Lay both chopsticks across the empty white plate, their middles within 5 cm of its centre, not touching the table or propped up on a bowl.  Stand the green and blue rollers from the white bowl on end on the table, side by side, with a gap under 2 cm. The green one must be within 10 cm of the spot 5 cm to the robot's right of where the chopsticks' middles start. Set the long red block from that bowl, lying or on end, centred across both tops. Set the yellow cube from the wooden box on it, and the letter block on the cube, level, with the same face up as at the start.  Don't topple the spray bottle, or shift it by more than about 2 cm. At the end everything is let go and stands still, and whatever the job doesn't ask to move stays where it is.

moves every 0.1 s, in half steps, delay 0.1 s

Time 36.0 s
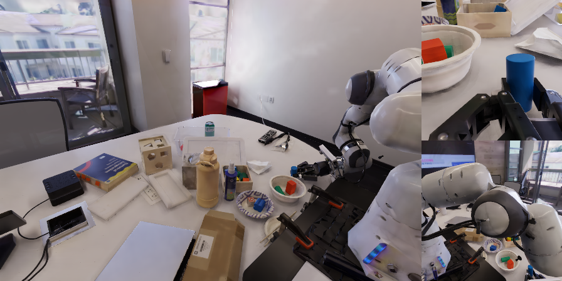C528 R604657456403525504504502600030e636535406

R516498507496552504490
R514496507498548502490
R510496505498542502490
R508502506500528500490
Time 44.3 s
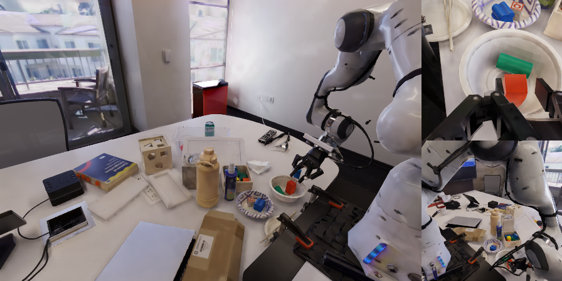C528 R595644430433565465451497587042e611496402

R490534501
R490534501
R490532503
R490530503
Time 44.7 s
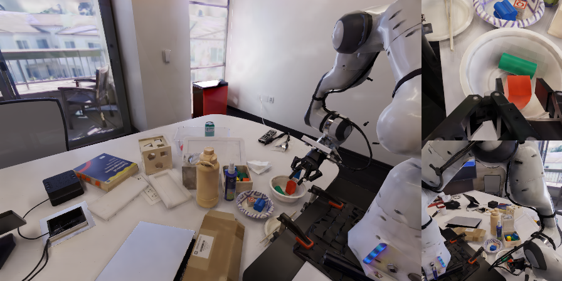C528 R594647428434566464451498587042e610497402

R490530505
R492526506
R494524506
R496522508
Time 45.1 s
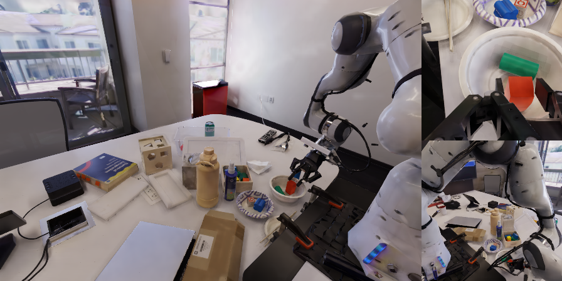C528 R594648428434566464451498587042e610498403

R496520508
R498518508
R500514508
R500510508
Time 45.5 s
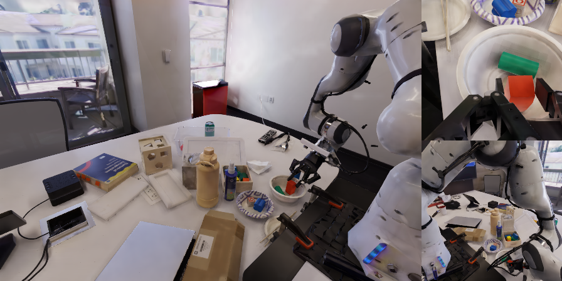C528 R593650428433565465452498588042e610499403

R500504506
hold
hold
R502496498
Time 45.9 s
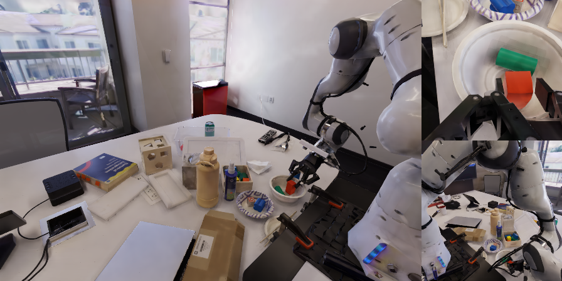C528 R593651429433566465452498588042e609501404

R502496498
R502496498
R500496496
R500496496
R498494496
R498494496
R498494496500500502460
R498494496500500502460
R500494496500500502460
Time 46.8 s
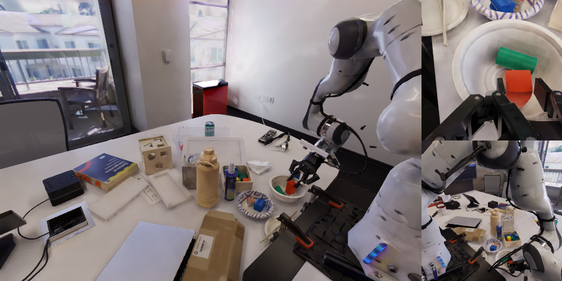C528 R593651429433566465452498588030e609501404

R500496498500500500470
R500496498500500500471
R498496498500500500471
R498496498500500500471
R498496498
R498496498
R498496500
R500496500
R496474496
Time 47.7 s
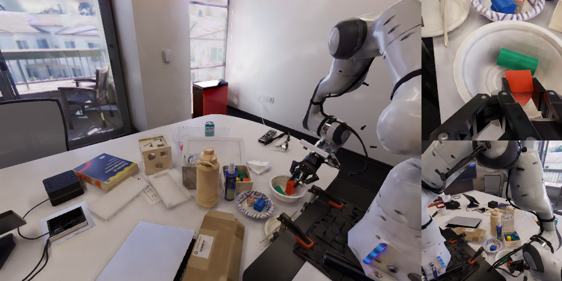C528 R593651429433565465452498588029e609500404

R490452493502502498490
R492428496507504482490
R496412500512506467490
R501414514515510453490
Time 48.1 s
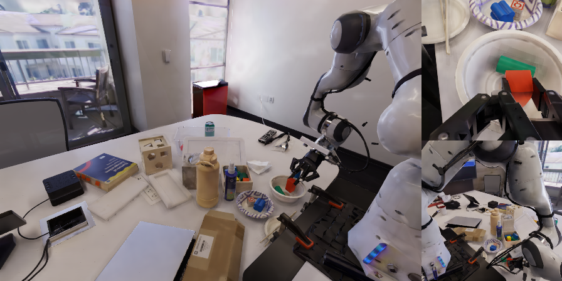C528 R593646429434567466452497588029e607495401

R503420520517512445490
R508438528517514443490
R516454531517514441490
R526472539517512441490
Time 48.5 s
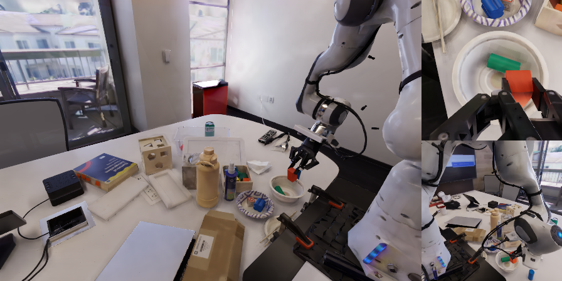C528 R592634433454586477456500590029e598479389

R531484546519512441490
R533494556519512441490
R534502564519512441490
R534508570521512443490
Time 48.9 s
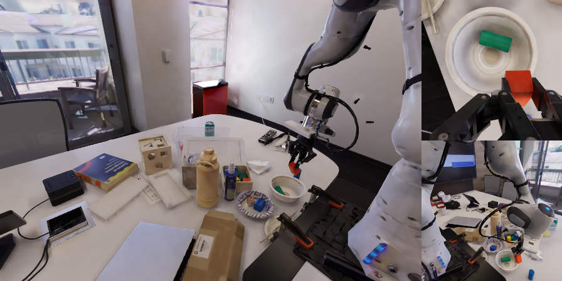C528 R595632439475596485460504592029e591475383

R534514578521512443490
R537522582521512441490
R541530588521510439490
R540538602523510439490
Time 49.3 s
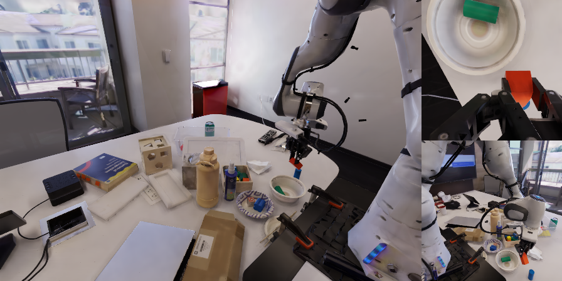C528 R599631447503600495468506594029e578478380

R539542614525508439490
R539550622525508439490
R539556628523506441490
R535554616519504449490
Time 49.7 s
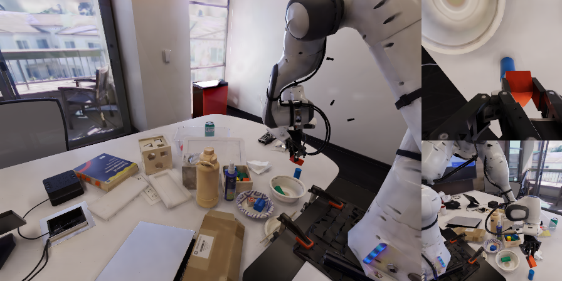C528 R603634456525597501474505596029e564487380

R534566610517502453490
R532576602515502455490
R529580596514502457490
R520566577510500465490
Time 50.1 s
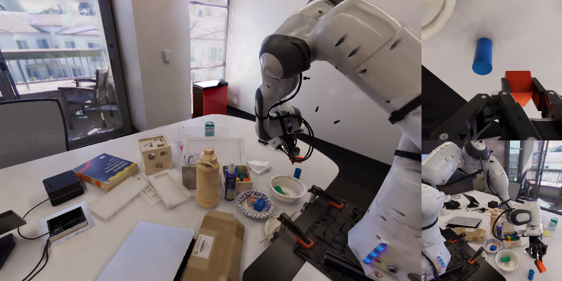C528 R608642469545589508478502598029e551507381

R514566563508500471490
R509562550507498476490
R506558544507500480490
R504554540505498482490
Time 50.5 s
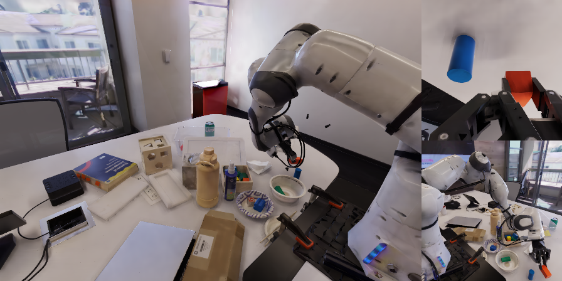C528 R610648474554584510479501598029e546520382

R504550534505498484490
R502544530503498486490
R499540526503498486490
R499538524503498488490
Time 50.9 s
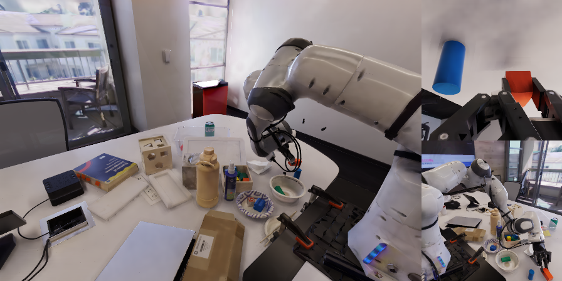C528 R611653476558580512480500598029e545528383

R499538524501498488490
R499538522501498488490
R499534520501498490490
R497530518502498492490
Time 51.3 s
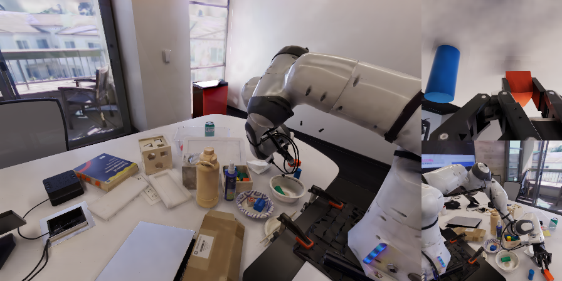C528 R611655478561579512481500598029e545532382

R497526514502498492490
R497522512500498494490
R495520512500498494490
R495520510
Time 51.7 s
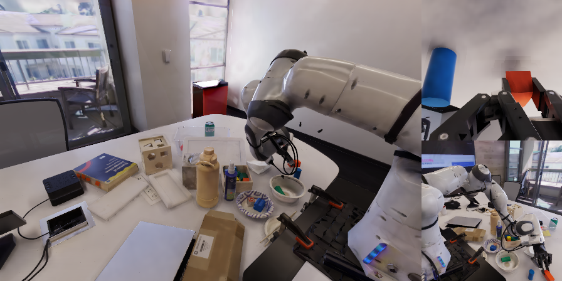C528 R611656478561578512481500598029e545534382

R497520510
R498516508
R502510504
R502504504
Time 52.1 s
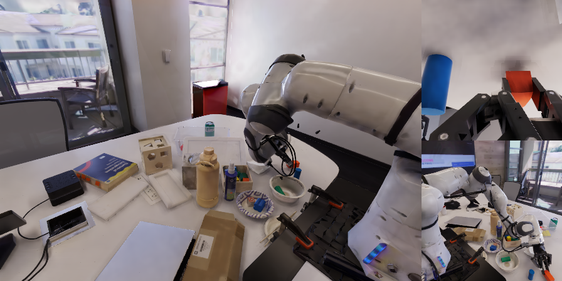C528 R611659479563576513480500598029e545537382

hold
R500496500
R498496500
hold
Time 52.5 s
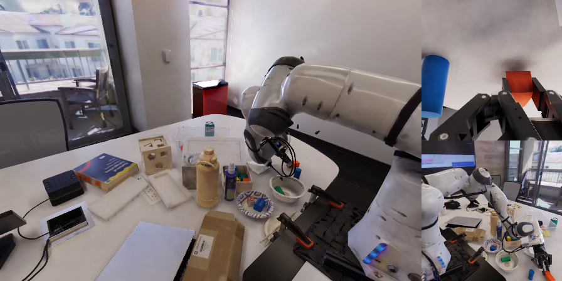C528 R611659480564576513479500598029e545538383

R498498496
R498500496
R498500496
R498500496
R498500496
R496500496
R496500496
R496500496
R498500496
R500500496
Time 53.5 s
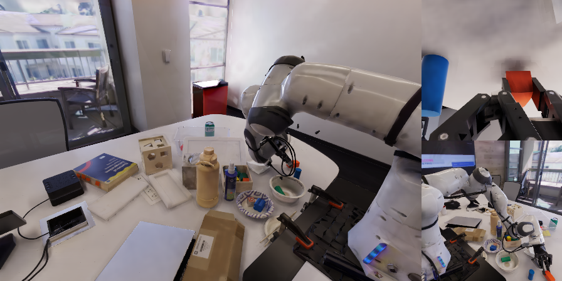C528 R611659480563576513480500598029e545537383

R500500496
R502500496
R502500496
hold
hold
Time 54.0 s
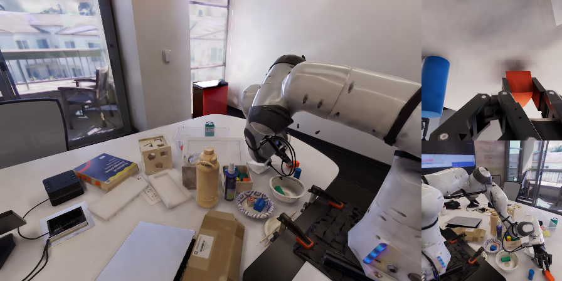C528 R611659480563577513480500598029e545537383

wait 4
R500504502
R504510502502498498490
R504512504
R504514504
R506512508
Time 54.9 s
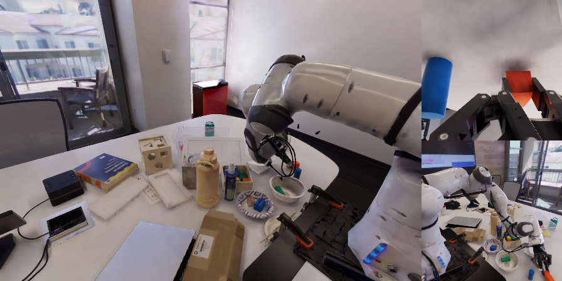C528 R611659479563577512480501598029e545537383

R506512508
R509510510
R509510510e508508508
R509510510504498496532e508508508
R507510510504498498532
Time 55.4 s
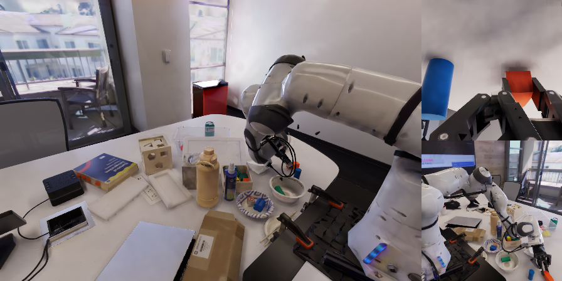C528 R611660478563576512480502598029e545537383

R503510512506500500532
R501506512504500502523
R499504510504500500515
R498504508502500500506
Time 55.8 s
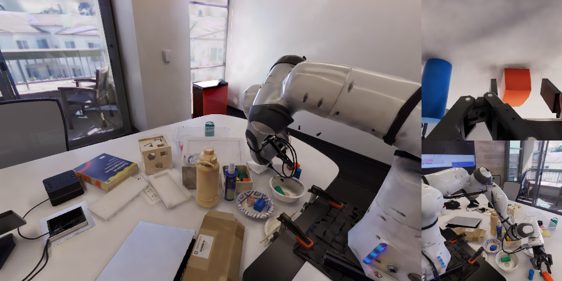C528 R612660479564576513479500598057e546537384

R498504504
R498504502
hold
hold
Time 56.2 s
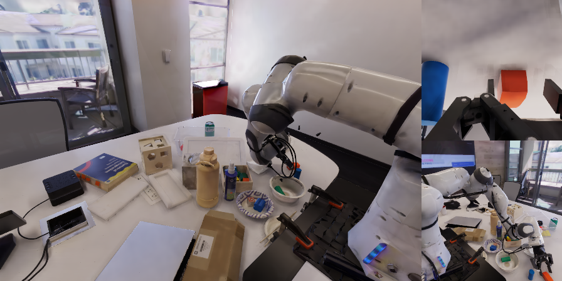C528 R611661480564576514479500598060e546537384

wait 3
R494478498
R486456499
R479438489500508502500
R473424476500516506500
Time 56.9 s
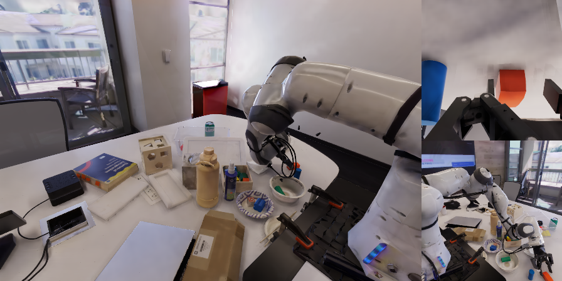C528 R611659481564576515479498598060e546536384

R467422448499530512495
R464424422497542518495
R460432402497550524491
R460442392497554526495
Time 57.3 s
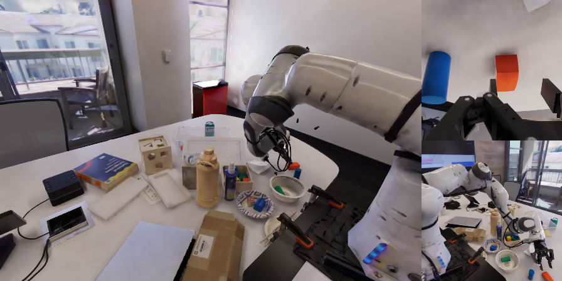C528 R608652479562578509491496599055e545530383

R460450386495556526491
R457456382495556526495
R457464384498554528492
R456468386498554528500
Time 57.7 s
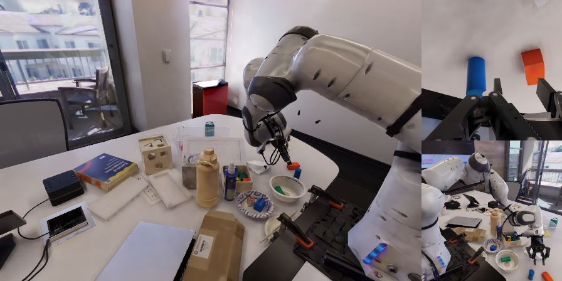C528 R603646467553585494519495598045e546519381

R456472388498554528495
R452476391498556530500
R450480393498556530500
R450482395498556530500
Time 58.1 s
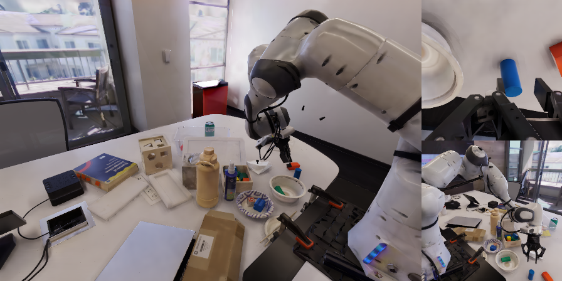C528 R600644457541590484544496590040e547511379

R450484399498556532500
R450486401498554532500
R451488407498556532500
R451488411498556534500
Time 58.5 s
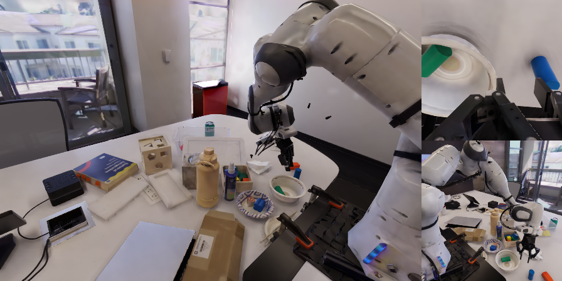C528 R597644448529593478562499578040e549505379

R451490415498556534500
R451490419498556534500
R454492424498556534500
R452492429498556534500
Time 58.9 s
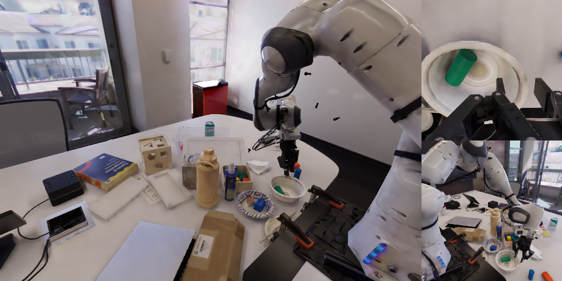C528 R593645439510596474581507558040e554499380

R454494434500556534500
R454496438500554534500
R455496442500554532500
R457498448500554532500e559452513
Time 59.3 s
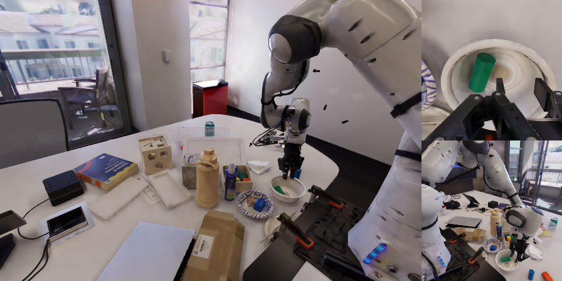C528 R590647434494597475591516538040e558495382

R464492458499540526500e548458507
R468494466501530520500
R470492474501522516500
R468496474503518514500
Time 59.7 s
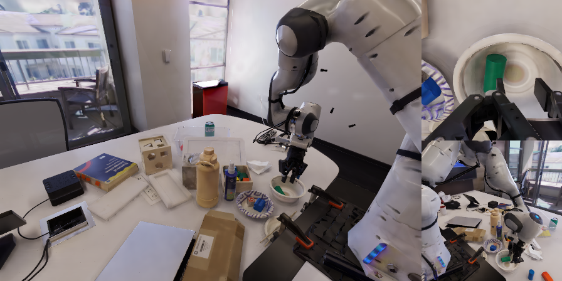C528 R588649431480595478595524520040e563493384

R470500474501516512500
R474502473503516512500
R479504475503516512500
R485500477503512510500
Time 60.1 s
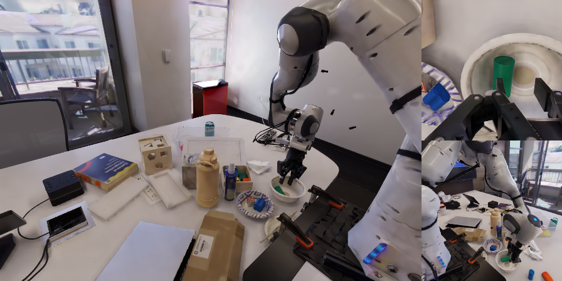C528 R585651429476595479595527514040e564493385

R489496481502508508500
R491494482502504506500
R491492484502502506500
R489492483502502506500
